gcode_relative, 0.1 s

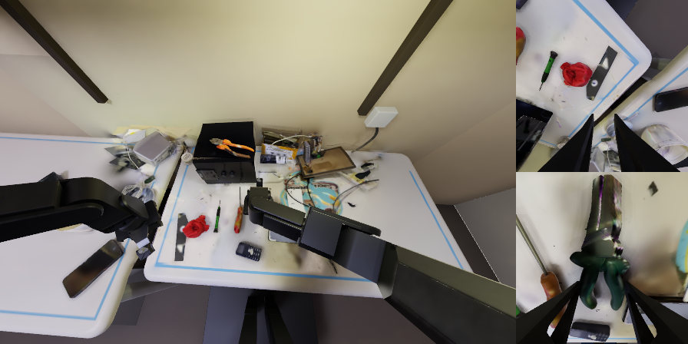R 399 21 22, 0 -1 -100, -3 -100 1, 66. L 308 346 157, 0 1 -100, -58 82 1, 29. Base. Camera 216 27 662, 50 0 -87, 1 -100 1

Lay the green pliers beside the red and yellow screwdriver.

T1 G91 G1 X-0.1 Y0.3 Z0.3 A0.2 B0.0 C0.1 S50.3
T2 G91 G1 X0.0 Y0.0 Z0.0 A0.0 B0.0 C0.0 S29.5
